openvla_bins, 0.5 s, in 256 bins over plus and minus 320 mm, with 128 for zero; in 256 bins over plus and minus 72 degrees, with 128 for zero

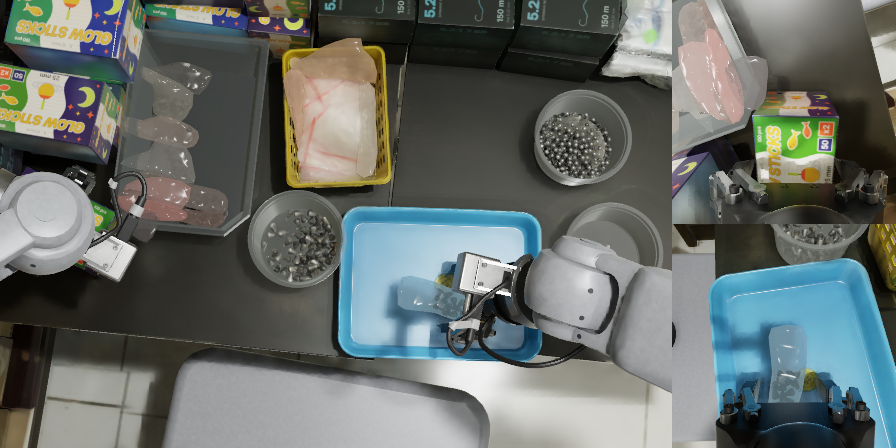R 138 97 1255, -32 12 94, 18 -97 18, 62. L -337 -4 1221, -21 -1 98, -46 88 -9, 88. Camera 1268, 0 -18 -98

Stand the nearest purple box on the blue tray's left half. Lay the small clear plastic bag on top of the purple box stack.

128 128 128 128 128 128 0 128 128 128 128 128 128 93
